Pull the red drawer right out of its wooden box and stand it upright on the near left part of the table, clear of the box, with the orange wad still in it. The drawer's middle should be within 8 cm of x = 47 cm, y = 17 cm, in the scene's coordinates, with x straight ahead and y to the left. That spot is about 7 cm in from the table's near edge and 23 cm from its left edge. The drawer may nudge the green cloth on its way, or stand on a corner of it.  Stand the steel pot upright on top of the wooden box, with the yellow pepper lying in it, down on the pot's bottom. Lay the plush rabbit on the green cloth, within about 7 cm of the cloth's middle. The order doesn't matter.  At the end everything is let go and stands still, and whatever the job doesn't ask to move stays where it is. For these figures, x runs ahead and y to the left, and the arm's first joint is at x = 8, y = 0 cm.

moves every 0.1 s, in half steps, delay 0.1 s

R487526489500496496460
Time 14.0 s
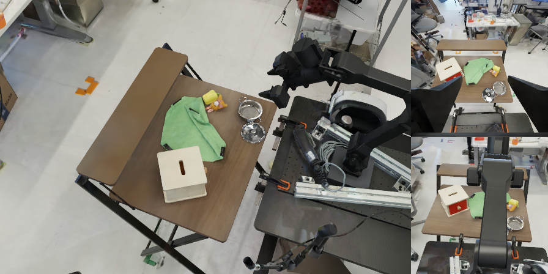C557 R540731446429563532540499592086

R475554478498492494460
R460588462497482488474
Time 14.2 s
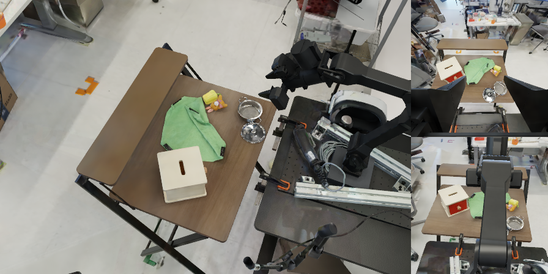C557 R539735444429564530538499592061

R451604457499478484500
R445616451497472478510
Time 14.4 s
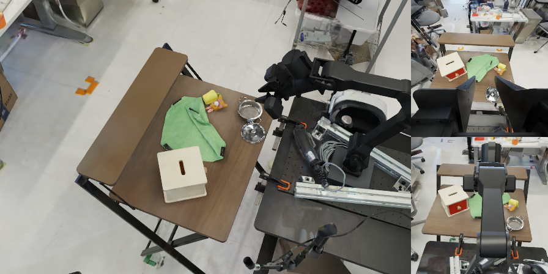C557 R535744441430567526533498595042

R445616451497470478500
R447616451497468476500
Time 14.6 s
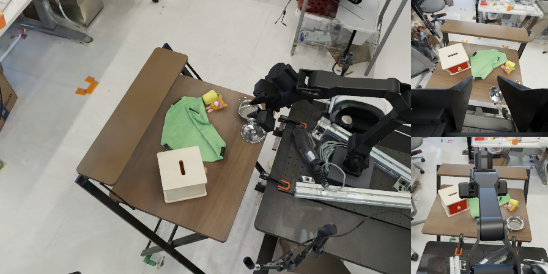C557 R528758435435574516520497598046

R447616449497468476500
R447614449497468476500
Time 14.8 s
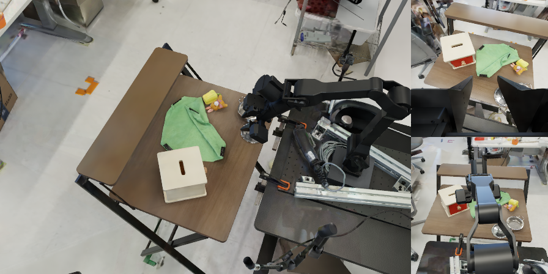C557 R524768431438578510511496599046

R445614449497468478500
R445614449499470480500
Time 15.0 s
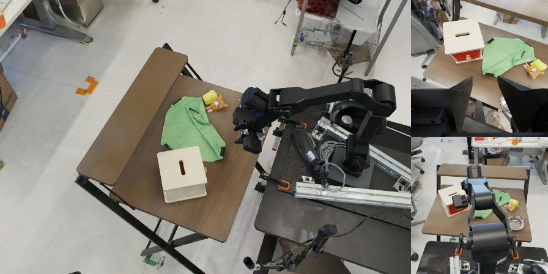C557 R519779426444583503500497600046

R445612451499474482500
R455592461497482486500
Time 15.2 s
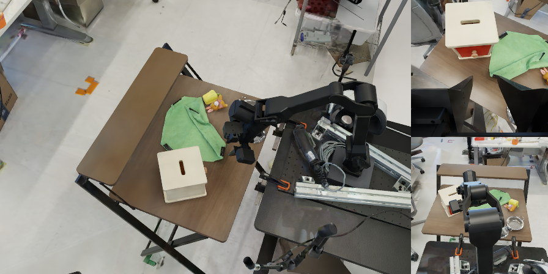C557 R513791421450587497490498599046

R464572468497486490500
R481538485500494496500
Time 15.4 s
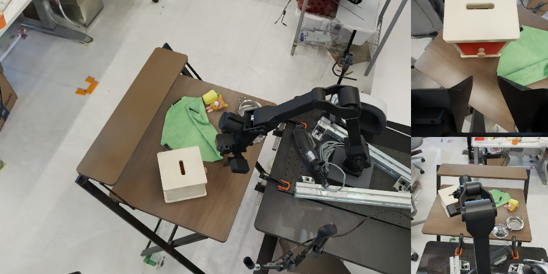C557 R509800417455589493484499599046

R494512494
hold
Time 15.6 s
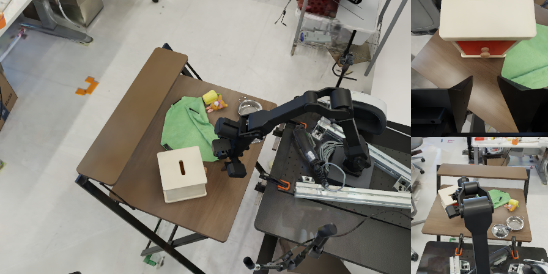C557 R508804415456590492482500598046

hold
hold
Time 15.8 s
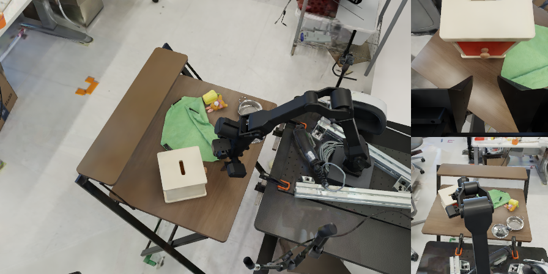C557 R508803415456589492482499598046

hold
R478520495
R455538491
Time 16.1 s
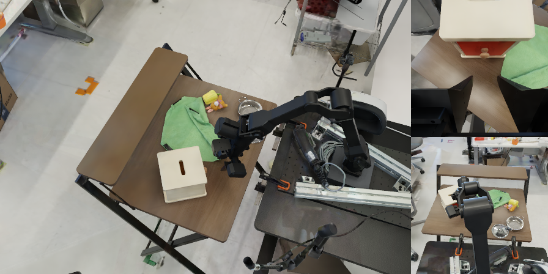C557 R507804415456590492482499598046

R441538490
R441528490
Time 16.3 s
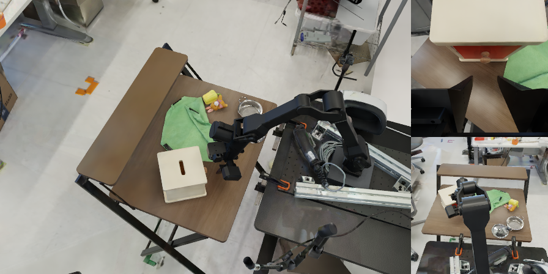C557 R503808414456590492482500598046

R449516491
R462510494
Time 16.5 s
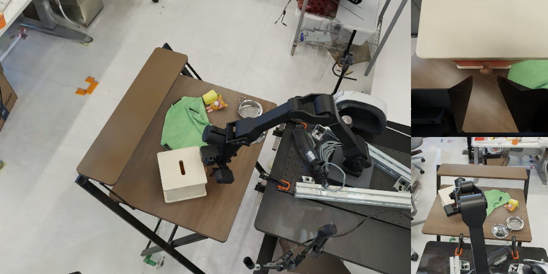C557 R496811413456590492482499598046

R480506497
R494502498
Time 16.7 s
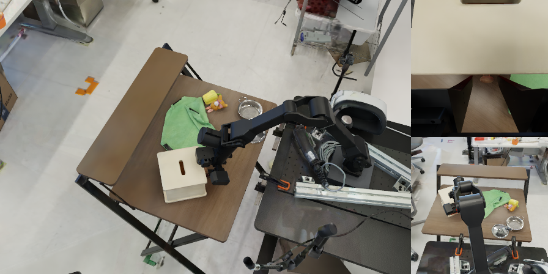C557 R493812413456590492482499598046

hold
hold
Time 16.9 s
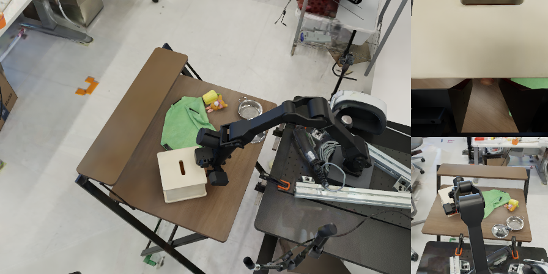C557 R494812413456590492482499598046

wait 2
R500498500500498500492
R498500502500500500492
R498498502500500500485
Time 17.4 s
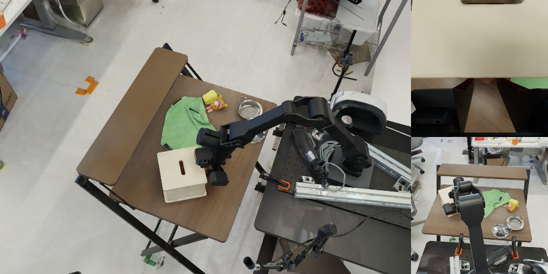C557 R494812413456590492482500598038

R500500500500500500485
R500502500500500500485
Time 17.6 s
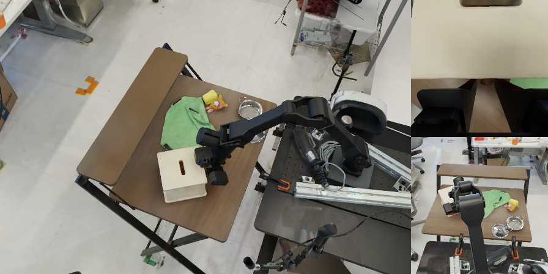C557 R493812413456590492482500598026

R500502502500500500487
R500500498500498500492
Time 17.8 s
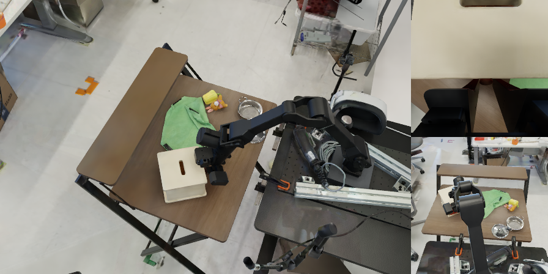C557 R493812413456590492482500598021

R502502500500500500488
R500500502500500500492
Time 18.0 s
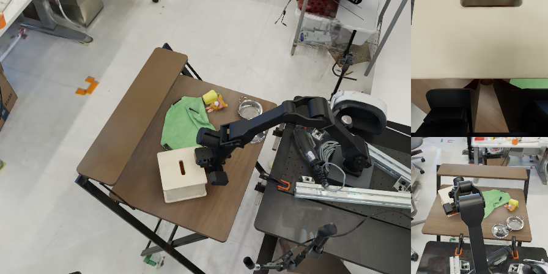C557 R493812413456589492481500598019

R500500500500500500492
R516500503500500500492
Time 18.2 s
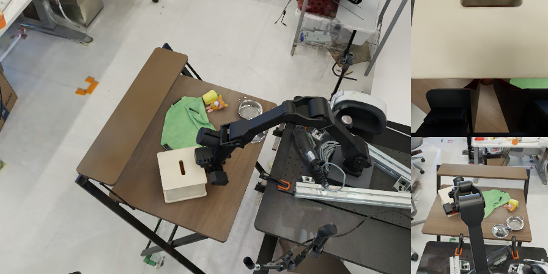C557 R493812413456589492481500598019

R537502508
R557502513
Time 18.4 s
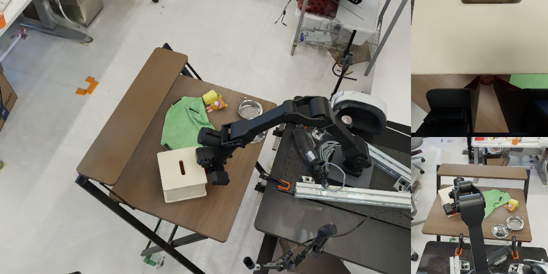C557 R495812413456589492482500598019

R567500514
R573502514
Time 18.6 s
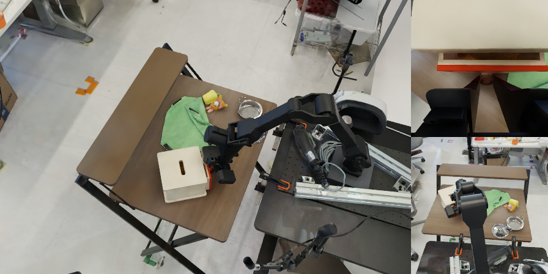C557 R501812414456590492482500598019

R571500512
R571500512
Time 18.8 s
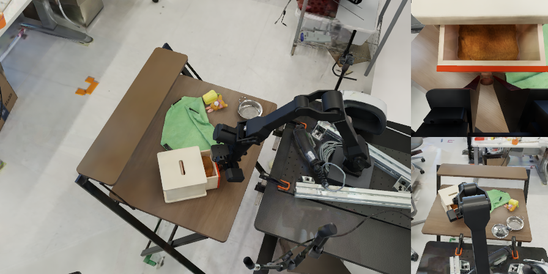C557 R509812416457590492482500598019

R571500514
R569498514
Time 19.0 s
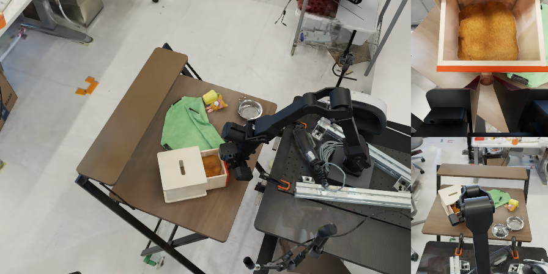C557 R516813417457590492482500598019

R569498514
R559498510
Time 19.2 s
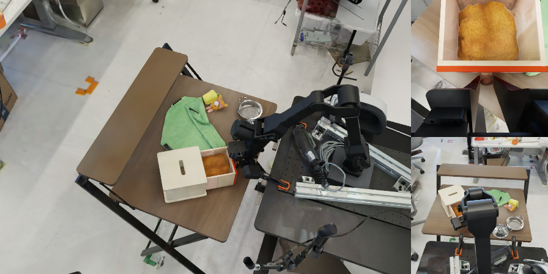C557 R523812419457590492482500598019

R549500509
R530508506
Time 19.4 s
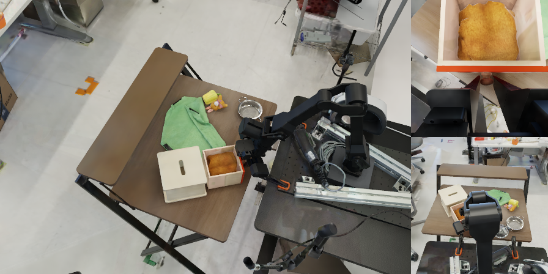C557 R529813420457590492482500598019

R518514503
R506508500
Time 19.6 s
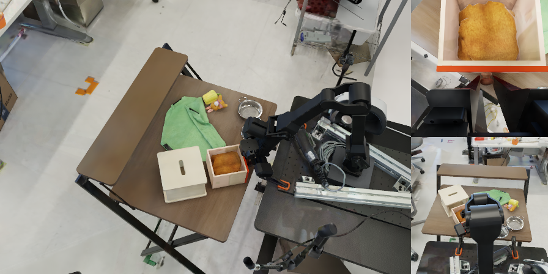C557 R532814420456590492482500598019

hold
hold
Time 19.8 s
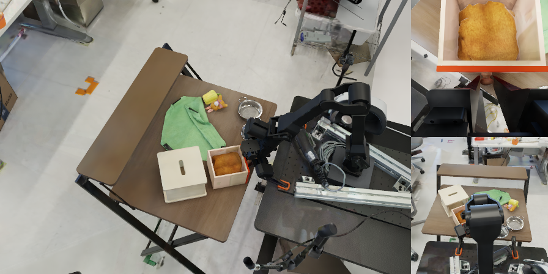C557 R533814420456589492482500598019

hold
R498498500500500500517
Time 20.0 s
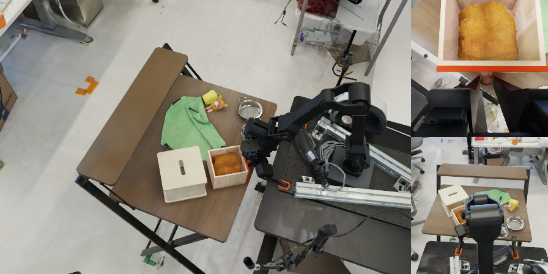C557 R533814420456589492482500598019

R498500500500500500517
R498482500500500500513
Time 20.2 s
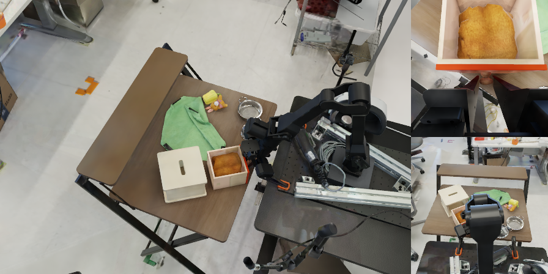C557 R533814420456589492482500598031

R502466500
R500450500
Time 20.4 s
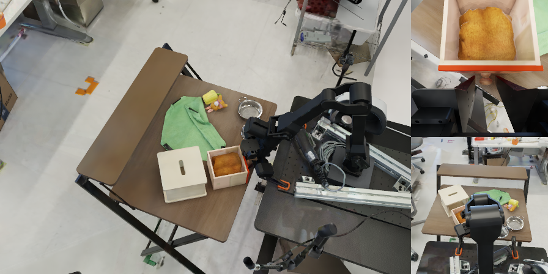C557 R533811420456590492482500598037

R500444500
R498466500
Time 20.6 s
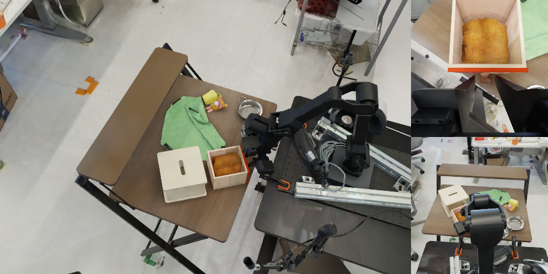C557 R533807420456590492482500598037

R498488500
hold
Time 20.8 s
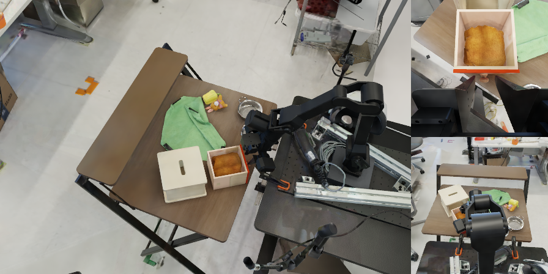C557 R533804420456590492482500598037

hold
R500480500500500500540
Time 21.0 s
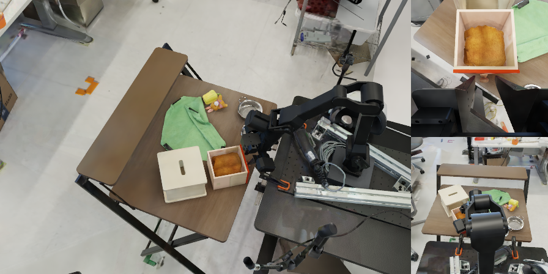C557 R532804420456589492482500598037

R500458502500502500540
R490438529500508502533
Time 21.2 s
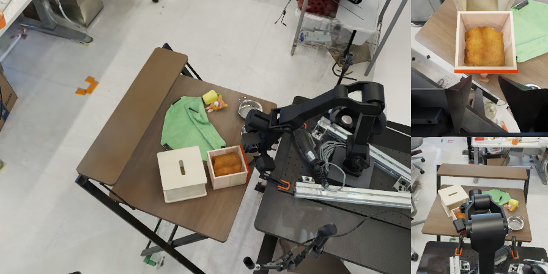C557 R533802420456590492482500598061

R479428555500514502512
R467454590500520504500
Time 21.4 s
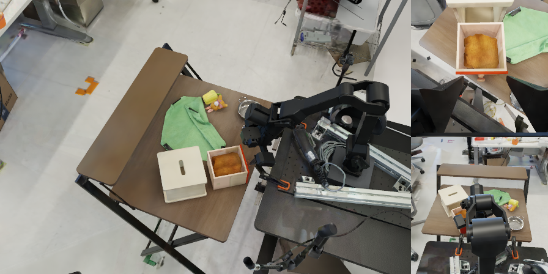C557 R531795424456589494485500599081

R459480609500522506500
R459508617500524504500
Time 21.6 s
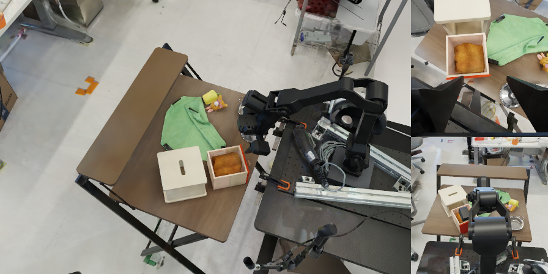C557 R528791433454589497492499600082

R457514615502524504500
R457520613500526504500
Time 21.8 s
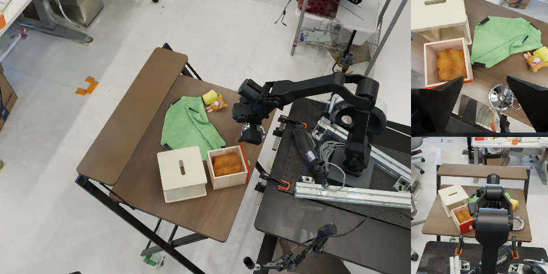C557 R524792445453588501501499600082

R457520615500528506500
R457518617500528506500
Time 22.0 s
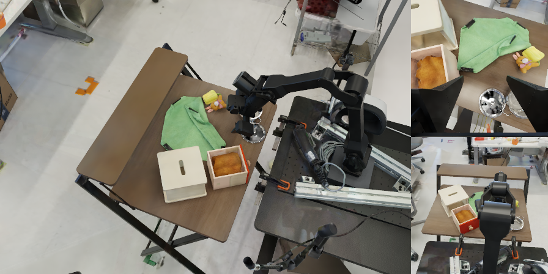C557 R519795456452587506509499600082

R457518617500528506500
R455514615502526506500
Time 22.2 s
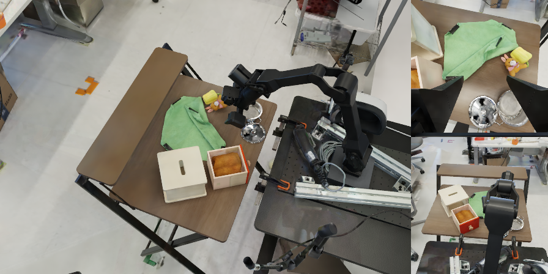C557 R514797471450586512521499598082

R457516615500524504500
R459514613500522504500
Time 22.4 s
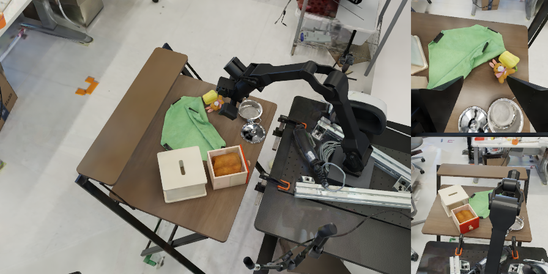C557 R509799483450585517530499595082

R459512611500520504500
R467510590500516504500
